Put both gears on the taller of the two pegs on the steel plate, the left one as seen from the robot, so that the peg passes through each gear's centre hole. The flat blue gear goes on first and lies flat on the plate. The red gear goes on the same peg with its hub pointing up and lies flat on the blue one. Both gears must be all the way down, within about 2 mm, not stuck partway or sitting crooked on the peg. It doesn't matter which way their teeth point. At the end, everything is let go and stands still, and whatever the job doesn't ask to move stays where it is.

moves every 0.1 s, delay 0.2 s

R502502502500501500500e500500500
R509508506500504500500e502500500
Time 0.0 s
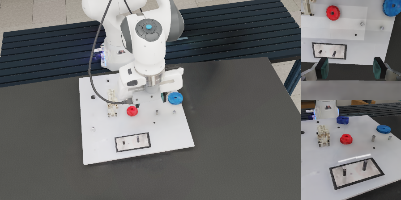C553 R496713403500600499403500476072e463607506

R518515513500508500500e504500499
R526523520500511499500e506500499
R529527526500513499500e506500499
R530529531500515500500e507500499
R529530534500517500500e507500500
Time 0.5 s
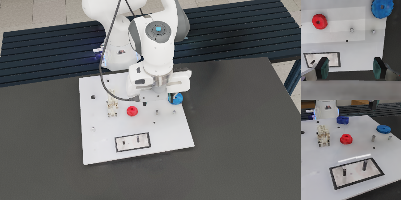C553 R504720409500600500401500489072e464607506

R526529536500517500500e507500500
R521528535500516500500e507500500
R517525533499515500500e506500501
R513520528499513500500e506500501
R508515522500510500500e504500501
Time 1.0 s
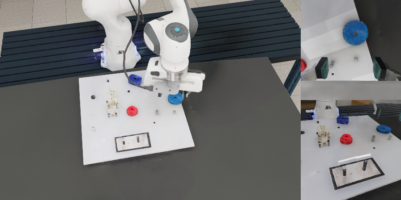C553 R517735427500600501402499519072e468607506

R505508513500506500500e503500500
R503503504e501500499
hold
hold
hold
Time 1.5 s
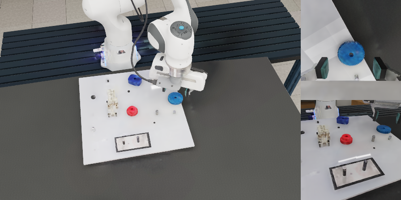C553 R520740435499600500405499531072e470607506

hold
R500507499
R500512499
R500515500
R500511500
R499507500
R499506499
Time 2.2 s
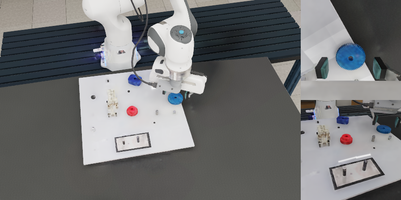C553 R520744435500600500405499531072e471608502

R499507499
R500508499
R500506500
R500503500
hold
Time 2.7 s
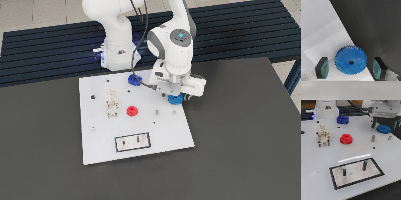C553 R520748435500600500405499531072e473608498

hold
hold
R500500500500500500460
R500500500500500500460
R500500500500500500460
R500500500500500500460
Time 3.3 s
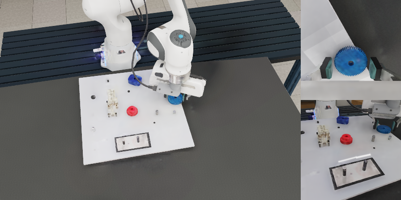C553 R520749435500600500405499531058e473608497

R500500500500500500460
R500500500500500500460
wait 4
R500484500
R500469500
R495468494
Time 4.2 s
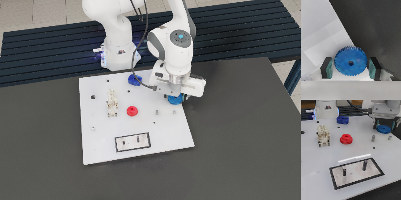C553 R520748435500600500405500531057e473608498

R491481489
R483498478
R479501472
R479500471
R480501471
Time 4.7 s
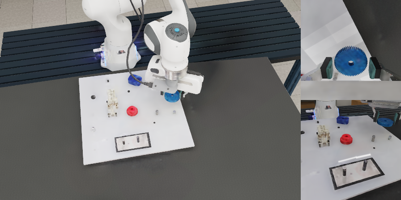C553 R515738428500600500405500531058e469607505

R480501471
R480501471
R480501471
R480500471
R479501471
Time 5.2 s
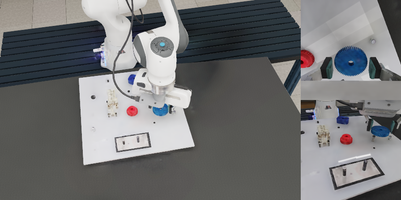C553 R504739414500600500405500531058e469608496

R479501471
R480501472
R482500474
R489500483
R492500487
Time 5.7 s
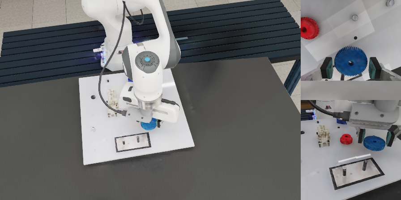C553 R493739399500600500405500531058e469610488

R492501488
R489501486
R491501488
R495500492
R495499493
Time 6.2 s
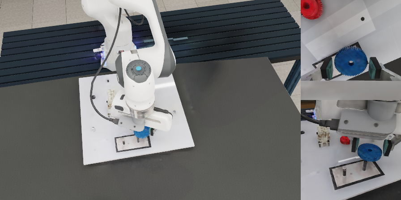C553 R488739392499600500405500531058e468612483

R495500494
R496500494
R496501494
R496500494
R497500496
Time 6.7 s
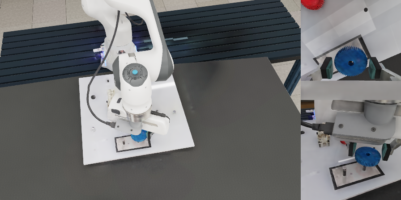C553 R486739389499600500405499531058e468612481

hold
hold
hold
R501502500
R500503500
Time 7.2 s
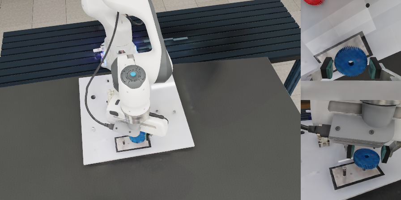C553 R485739388499600500405499531058e468613480

R500504500
R500503499
R500503499
R500503499
R500503499
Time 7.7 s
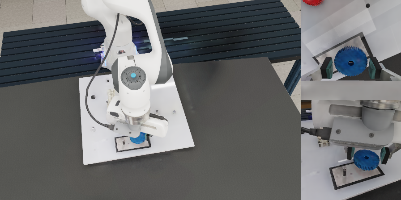C553 R485741388499600501405499531058e468613479

R500503500
hold
hold
hold
hold
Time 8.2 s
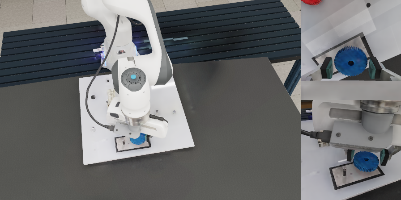C553 R485742388499600501405499531058e469613478

R500506500
R500510500
R500512499
R500509500
R500506500
R500507500
R500508499
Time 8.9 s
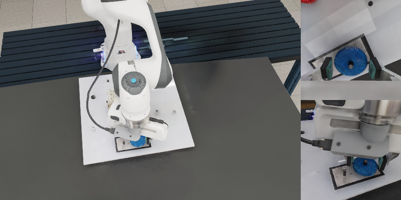C553 R485746388500600500405499531058e469615475

R500507499
R500503499
hold
hold
hold
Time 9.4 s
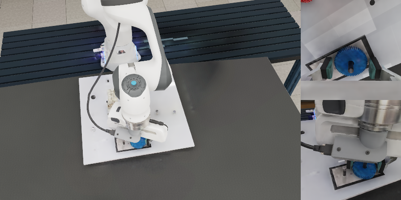C553 R485748388500600500405500531058e469616474

R500501500500500500514
R500501500500500500511
R500501500500500500509
hold
hold
hold
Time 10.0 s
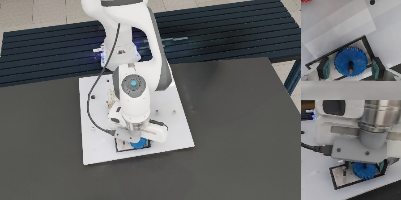C553 R485749387500600500405499531067e469615474

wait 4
R500485500500500500486
R500471500500500500486
R498469510500500500492
R498479518
R494497531
R493500535
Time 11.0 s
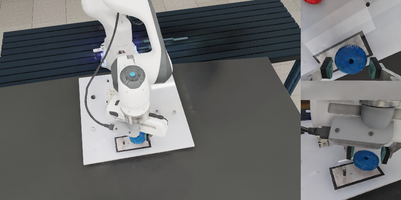C553 R485740389500600500405500531058e468612481

R493499531500500500506
R493499531
R493499529
R493500530
R496499518
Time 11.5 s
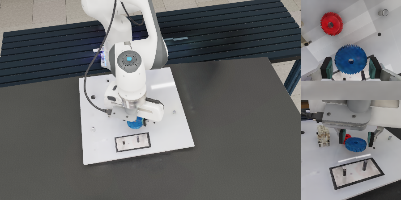C553 R482740404500600501405500531058e466609491

R496499513
R496499513
R495499516
R496498513
R497499509
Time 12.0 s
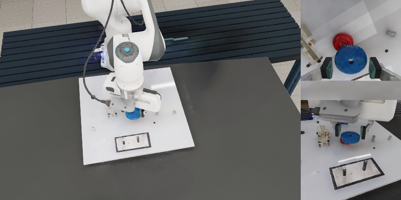C553 R480740413500600500405500531058e464607499

R497500508
R497499509
R497499509
R498498508
R498499505
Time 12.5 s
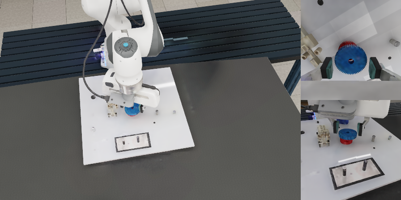C553 R479740418500600500405500531058e463607503

R498499503
R499499501
R499499501
R499499501
R499499501
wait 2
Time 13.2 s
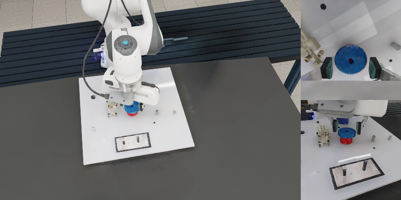C553 R479740419500600500405500531058e463607504

hold
hold
R503497486500500500490
R506495471
R508495462
R508499463
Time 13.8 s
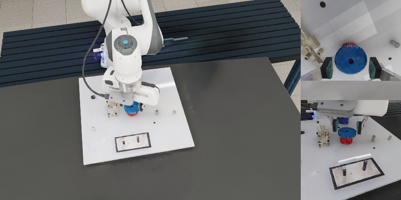C553 R479739416500600499405500531057e463607503

R508499465
R508500468
R506501479
R505502484
R505501485
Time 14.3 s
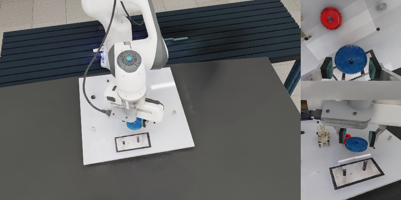C553 R482738399500600500405500531057e466609490

R506502482
R505503486
R504502490
R504501492
R504502492
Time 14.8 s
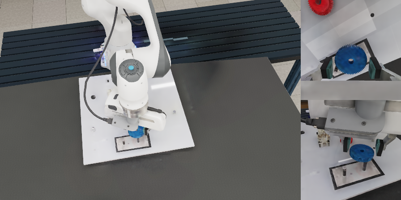C553 R484739392499600500405500531057e467611484

R504502492
R503502492
R503501493
R503502496
R502501498
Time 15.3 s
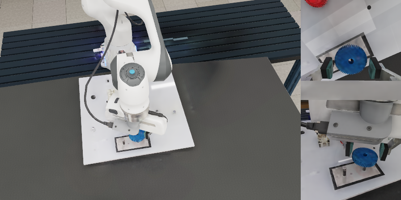C553 R484739388499600500405500531057e468612481

R502501499
R502501499
R502501500
R502501500
hold
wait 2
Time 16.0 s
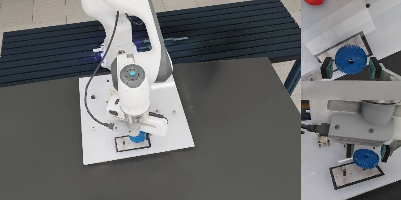C553 R485739388500600500405500531057e468612480

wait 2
R500500500
R499500499
R499501499
R499502499
R499502500
R499502500
R499502499
R499503499
R500503500
R500503500
